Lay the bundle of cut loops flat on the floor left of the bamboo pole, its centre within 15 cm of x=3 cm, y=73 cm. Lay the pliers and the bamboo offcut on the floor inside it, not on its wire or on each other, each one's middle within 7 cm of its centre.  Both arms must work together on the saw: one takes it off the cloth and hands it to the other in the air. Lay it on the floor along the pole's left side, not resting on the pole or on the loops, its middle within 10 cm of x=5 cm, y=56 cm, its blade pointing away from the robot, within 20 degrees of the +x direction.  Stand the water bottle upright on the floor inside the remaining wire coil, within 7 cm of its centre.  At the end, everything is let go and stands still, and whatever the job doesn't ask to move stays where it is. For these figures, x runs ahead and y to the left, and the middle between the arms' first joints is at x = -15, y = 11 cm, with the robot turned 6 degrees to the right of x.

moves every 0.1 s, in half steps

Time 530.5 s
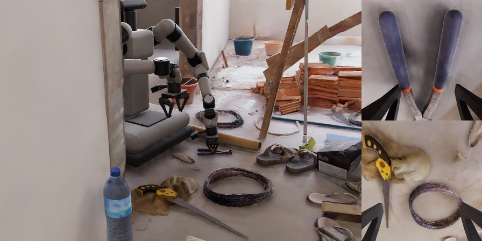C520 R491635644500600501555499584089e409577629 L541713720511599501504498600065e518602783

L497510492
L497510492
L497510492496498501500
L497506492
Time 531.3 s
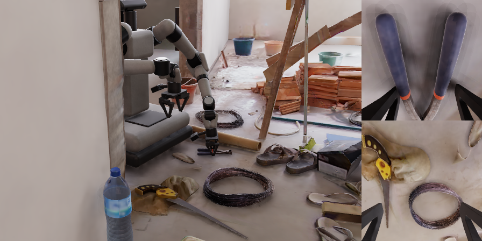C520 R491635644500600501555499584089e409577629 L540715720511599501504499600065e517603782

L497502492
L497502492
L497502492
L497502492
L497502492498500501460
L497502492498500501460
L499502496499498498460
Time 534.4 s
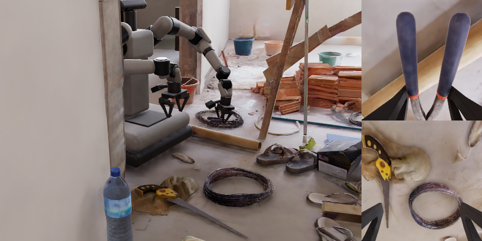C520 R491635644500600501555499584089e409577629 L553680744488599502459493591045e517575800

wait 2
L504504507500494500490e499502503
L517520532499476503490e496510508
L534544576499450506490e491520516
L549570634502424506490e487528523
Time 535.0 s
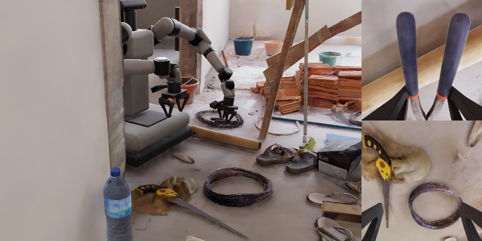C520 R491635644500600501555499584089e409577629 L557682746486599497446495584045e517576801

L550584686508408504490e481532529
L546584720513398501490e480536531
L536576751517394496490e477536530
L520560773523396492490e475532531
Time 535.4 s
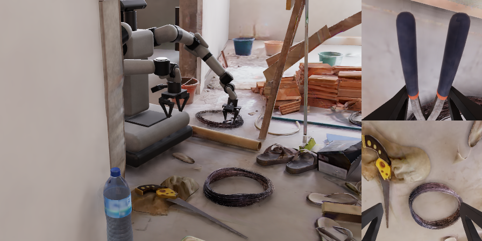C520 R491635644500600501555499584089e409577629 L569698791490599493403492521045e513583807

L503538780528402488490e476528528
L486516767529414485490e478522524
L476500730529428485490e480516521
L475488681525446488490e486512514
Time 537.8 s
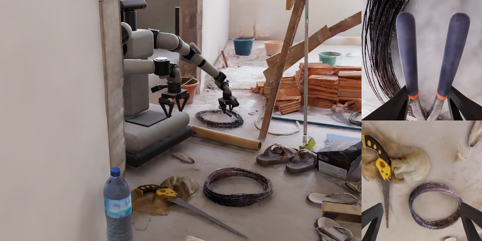C520 R491635644500600501555499584089e409577629 L572704850506599515410512458045e507599809

L471564488496496508490e492566470
L463560484494494509490e493552471
L472542483494496506490e497532481
L486522486495498503490e499514491
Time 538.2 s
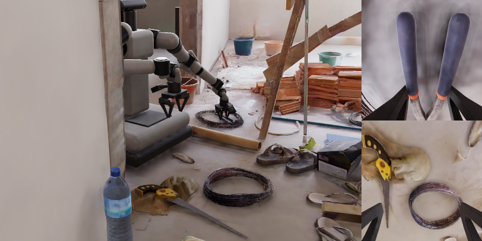C520 R491635644500600501555499584089e409577629 L567714849502599514411508455045e506608805

L501504490
L500502493
L497502492
L497502492
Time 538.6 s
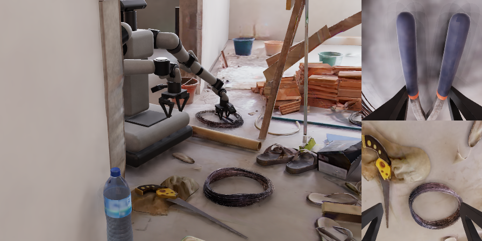C520 R491635644500600501555499584089e409577629 L567714849502599513411508455045e506608805

L498502494
L498500497
L501500494
hold
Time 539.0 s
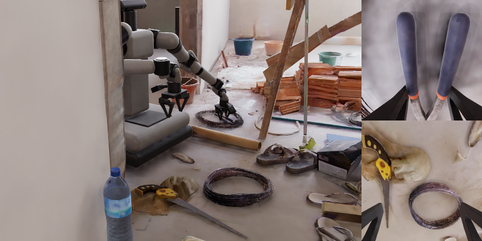C520 R491635644500600501555499584089e409577629 L566714848502599512411507454045e506608805

hold
hold
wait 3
L500502500500500500532
L500502500500500500532
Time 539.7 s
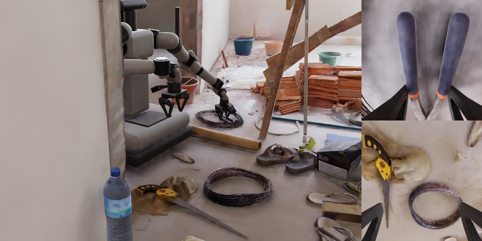C520 R491635644500600501555499584089e409577629 L567713848502599513411508455056e506608805

L499502498498500501529
L494504499499500503509
L494506499
L495506496
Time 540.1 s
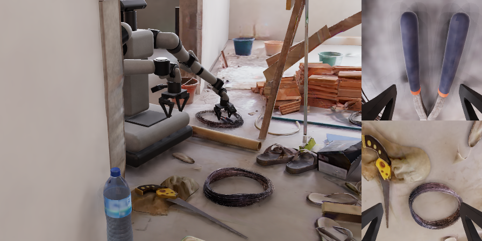C520 R491635644500600501555499584089e409577629 L567713848502599512411507455075e506608805

L496504498
L498478501
L498456501
L511428509
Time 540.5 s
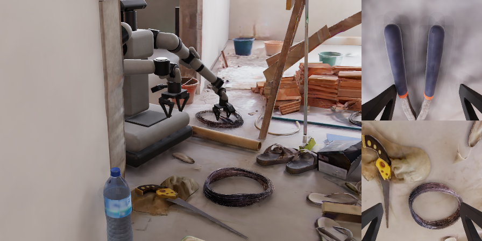C520 R491635644500600501555499584089e409577629 L565711845500600509411504455075e506601809

L516416516508504497500
L517422474504516502500
L515432439502524506500
L521432413497530507500
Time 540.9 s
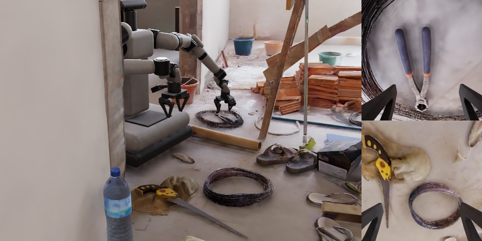C520 R491635644500600501555499584089e409577629 L566699840497599511407501463075e508585813

L525428408497532507500
L520424412500530507500
L516426410499532510500
L512430407499532510500
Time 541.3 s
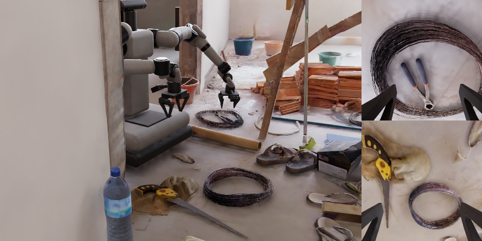C520 R491635644500600501555499584089e409577629 L569684818493599509401494487075e510571812

L514432409501532512500
L511434406498532511500
L515434403498532511500
L514434409499530510500
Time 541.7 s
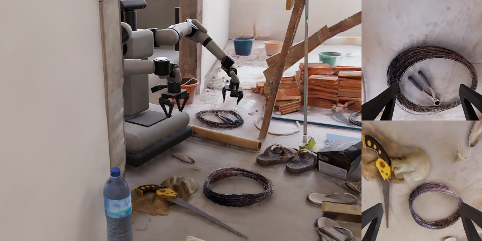C520 R491635644500600501555499584089e409577629 L571671800486598511402485509075e510565811

L515436411498528508500
L508452430497522507500
L505468443497518507500
L502486470499510503500
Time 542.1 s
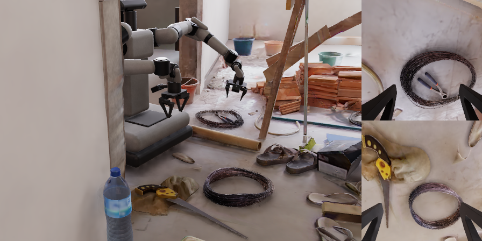C520 R491635644500600501555499584089e409577629 L573662788483598513404481522075e511563811

L498498482
L496502493
L498500497
hold
L499500496
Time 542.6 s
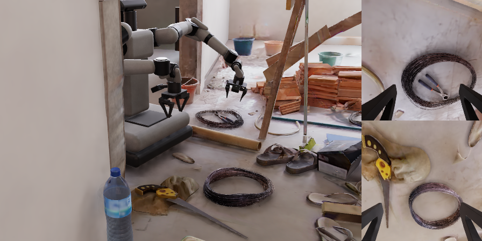C520 R491635644500600501555499584089e409577629 L573662787483598513405480523075e511564811

L499500496
hold
hold
L501506497499502498500e500504500
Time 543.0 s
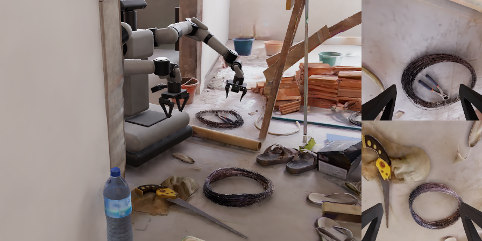C520 R491635644500600501555499584089e409577629 L573662787483598512405481523075e511564811

L501518487496508501500e502514499
L498538475493514500500e505530497
L493558457488520501500e508546494
L491572436486528500500e511556488
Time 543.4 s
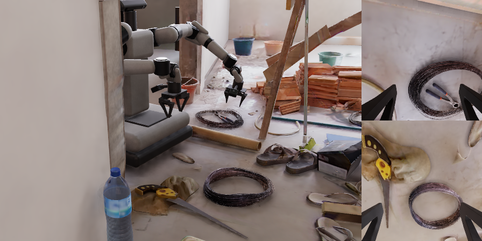C520 R491635644500600501555499584089e409577629 L572670781484598510408482535075e512570810

L484582412481538501500e514566478
L475588384478546500500e518572466
L462588357477554501500e522574454
L444586338475562502500e525574440
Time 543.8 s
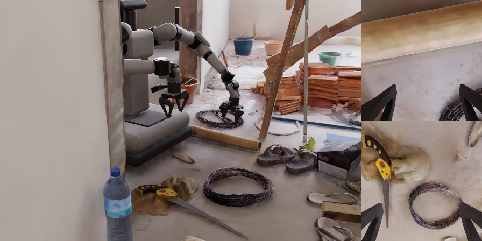C520 R491635644500600501555499584089e409577629 L564688759485599502427487567075e515583803

L426578318473572503500e525572426
L410566312475580502500e525564411
L393554312478586503500e524554400
L385538322479590502500e521544392
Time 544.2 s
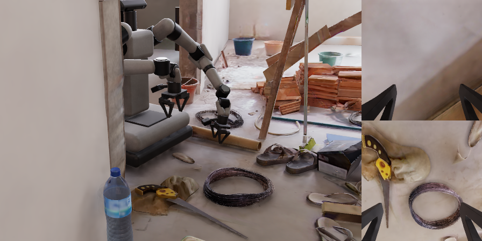C520 R491635644500600501555499584089e409577629 L543702725481598497476498597075e520595786

L383524340482592502500e516532388
L386516367486590500500e511520387
L396510396492588498500e506508390
L412504422497584495500e500500396
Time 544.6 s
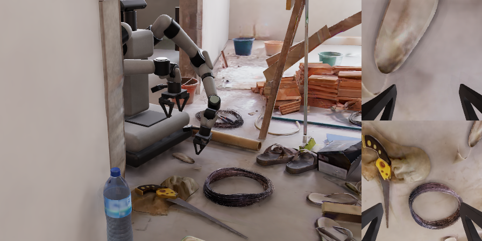C520 R491635644500600501555499584089e409577629 L519706703479598503539505592075e521599765

L434498441498576494500e497492406
L452496457500566493500e494490420
L471496471502552492500e493490435
L485496481503538493500e492492452
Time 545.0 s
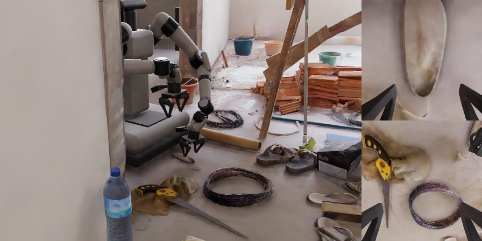C520 R491635644500600501555499584089e409577629 L509706696487598511574502567075e520597751

L496498491504522495500e494494470
L502500496502508496500e498498487
L504502502
L505502504
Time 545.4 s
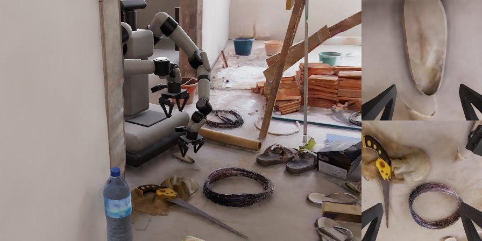C520 R491635644500600501555499584089e409577629 L508706695489599513578501562075e520596748

L507502503
L507502503
L506500501
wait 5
L498514501
L498526504500496500500
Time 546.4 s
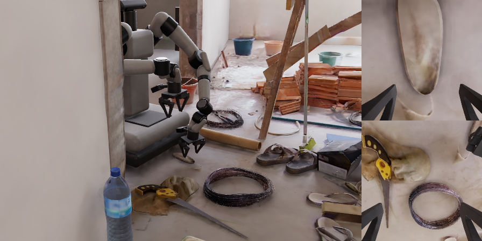C520 R491635644500600501555499584089e409577629 L510707695491599514578499562075e520597747

L492530503
L486520500
L491514494498498504500
L494512492
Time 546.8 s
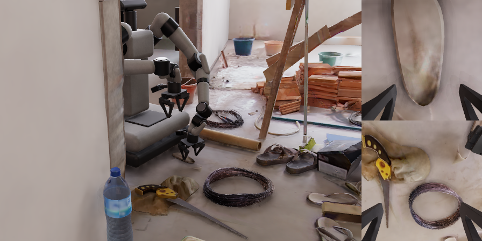C520 R491635644500600501555499584089e409577629 L510710696490598515578499563075e519599747

L495514496498496501500
L489514498
L491512497
L495512496498498501500
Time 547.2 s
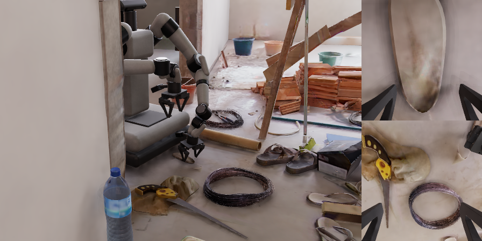C520 R491635644500600501555499584089e409577629 L510713697490598515577498564075e518601746

L494512494
L491510494498496504500
L491504494
L494502494
